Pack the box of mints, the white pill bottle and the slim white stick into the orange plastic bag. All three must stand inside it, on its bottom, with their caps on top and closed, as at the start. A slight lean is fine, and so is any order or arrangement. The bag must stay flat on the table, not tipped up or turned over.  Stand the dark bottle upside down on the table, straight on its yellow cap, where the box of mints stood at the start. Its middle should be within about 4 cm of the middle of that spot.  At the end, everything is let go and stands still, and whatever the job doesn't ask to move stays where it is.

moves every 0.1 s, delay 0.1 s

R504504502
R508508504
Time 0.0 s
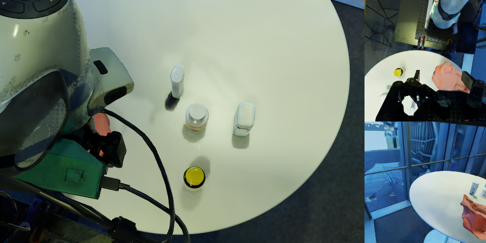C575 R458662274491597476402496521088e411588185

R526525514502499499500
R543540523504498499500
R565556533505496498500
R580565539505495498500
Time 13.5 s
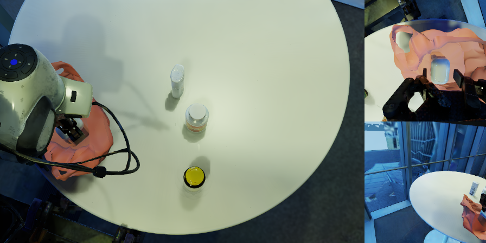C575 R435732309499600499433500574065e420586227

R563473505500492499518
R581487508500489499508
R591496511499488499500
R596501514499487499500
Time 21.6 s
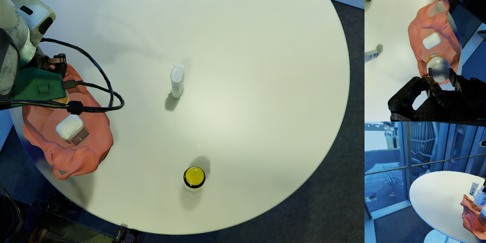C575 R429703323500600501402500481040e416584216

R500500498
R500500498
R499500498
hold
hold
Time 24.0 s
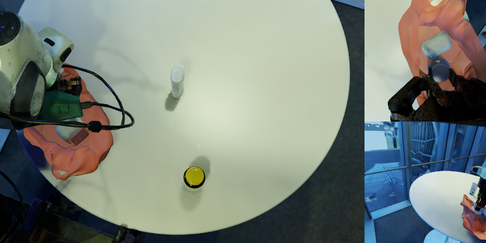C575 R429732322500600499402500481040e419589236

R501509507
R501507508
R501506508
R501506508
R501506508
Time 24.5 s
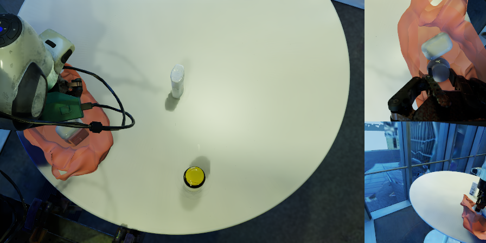C575 R429734322500600499402500481040e419590237

R501506507
R500505505500500500514
R500503503500500500514
R500501502500500500514
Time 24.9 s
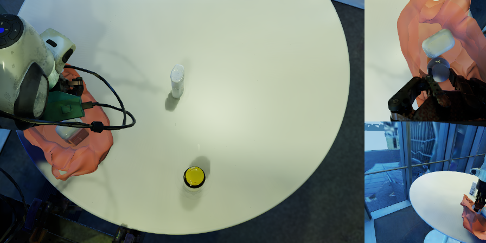C575 R429735324500600500402500481043e420590238

R500500501500500500507
hold
hold
hold
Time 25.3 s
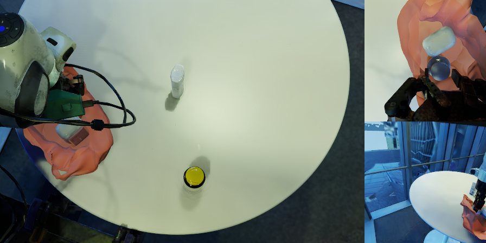C575 R429735324500600500402500481053e420590239

hold
hold
R500500498
hold
R500500498
R500500498
R500500498
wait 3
R500494497
R501488496498501500500
R513470499498503500535
R525451502499506500535
R551449511500512500532
R572454515501517500522
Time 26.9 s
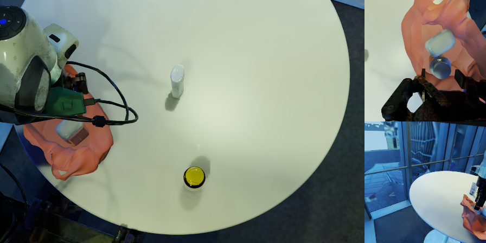C575 R433730324500600498401500485070e420589237

R588471518500521500513
R595486521500523501500
R596496525500523501500
R595502529499524501500
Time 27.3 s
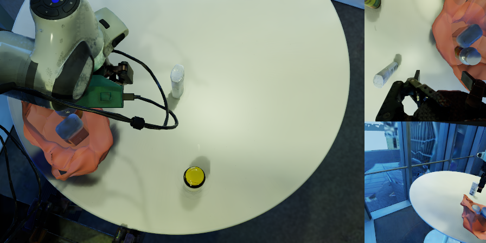C575 R459719328501600500400501505088e425589235

R586505531499522502500
R579505531499521502500
R562508528500517502500
R549510525500513502500
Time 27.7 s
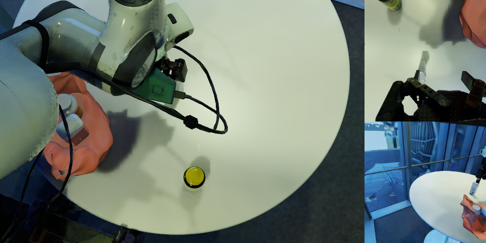C575 R485720333502600500404502527088e433594243

R530510519500509502500
R517507515500506502500
R507503512500503502500
R502499509
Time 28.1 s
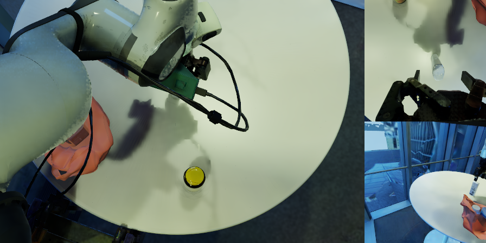C575 R495723336502600500407502536088e437599250

R501497507
R500497506
R500497506
R500498505
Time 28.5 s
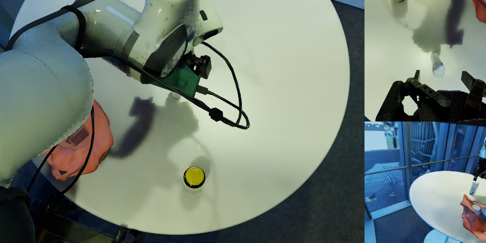C575 R496723337502600500407502536088e438599251

R501499504
R501501502
hold
hold
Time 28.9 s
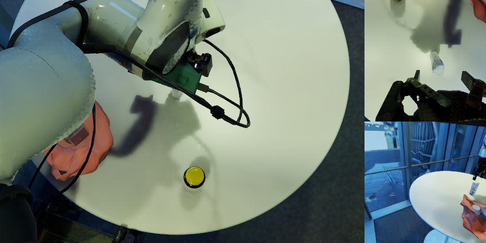C575 R496723338500600500407500538088e438600251

hold
hold
hold
hold
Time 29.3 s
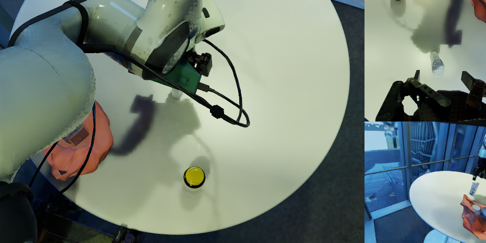C575 R496723338500600500407501537088e438600252

R501502501501499500472
R501506502501498500472
R501516502501495499475
R502526502501493499486
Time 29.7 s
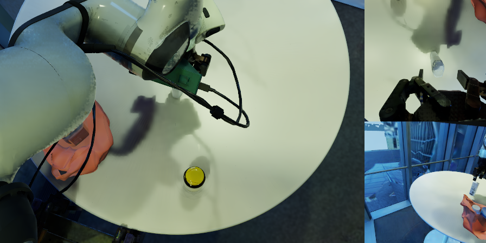C575 R496724338500600500406500535064e438601253

R502530502501493499500
R501531501501494500500
R500523501501497500500
R499515502
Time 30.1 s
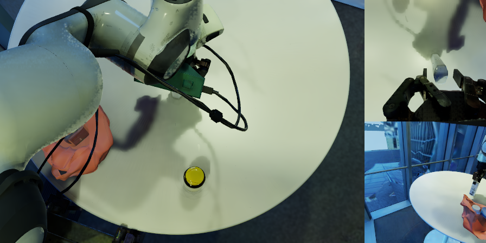C575 R496731338500600498404501529060e439603255

R500507503
R500502504
R500500505
R500500505
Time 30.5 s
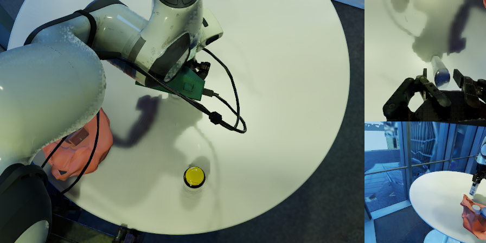C575 R496733337500600497404501528060e440604256

R499500505503500500460
R499501503502500500460
R500501501501500500460
R500501499501500500460
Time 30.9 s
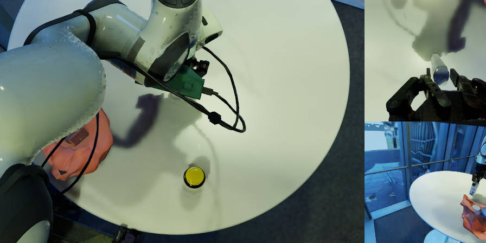C575 R496733339500600499404500528042e440604256

R500501498500500500464
R499501498500500500470
R495497496500501500470
R492493495500503500470
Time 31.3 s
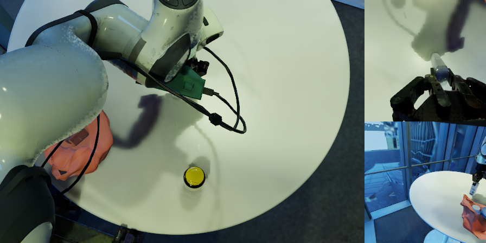C575 R496733339500600500404500529030e440604256

R476474490500510500490
R460455484500518500490
R437433477500528500490
R420417468499534500490
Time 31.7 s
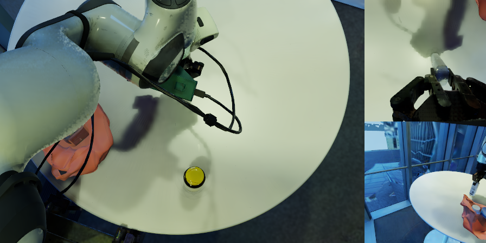C575 R492729338500600501407499537030e438601252

R409418459498539500490
R407426452498541499490
R408449448498543499490
R411469448498543499490
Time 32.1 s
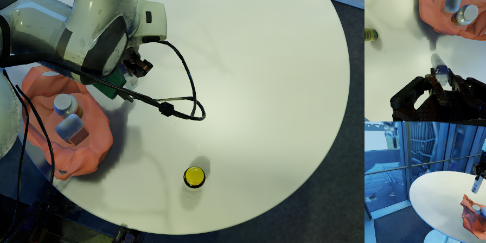C575 R466708333499600502426498568030e426589235

R413485449497543499490
R416493452497542499490
R425495457498538499490
R434495463499535499490
